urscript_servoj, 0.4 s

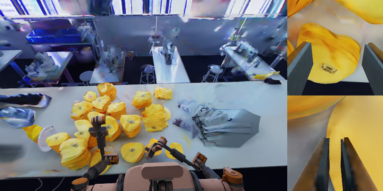R joints 131 -91 -146 -80 34 86 1, 362 13 17, 17 27 -95, 84 -54 -1, 8. L joints -122 -99 89 -109 14 141 5, 443 427 222, -2 1 -100, 4 -100 -1, 43. Camera -68 76 1349, 67 -3 -74, -4 -100 0
servoj([2.2930, -1.5943, -2.5411, -1.3961, 0.5899, 1.4932, 0.0103]) # right
rq_move(227) # right
servoj([-2.1244, -1.7310, 1.5542, -1.9013, 0.2445, 2.4583, 0.0798]) # left
rq_move(113) # left

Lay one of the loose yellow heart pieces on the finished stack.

servoj([2.2970, -1.5882, -2.5183, -1.4138, 0.6097, 1.5037, 0.0777]) # right
rq_move(255) # right
rq_move(117) # left
